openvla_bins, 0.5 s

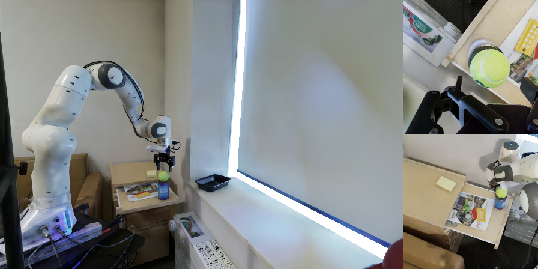R -236 232 1260, -1 99 14, -89 -7 44, 89. Camera 532, 2 -99 -13

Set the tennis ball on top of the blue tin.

128 107 126 128 128 128 255
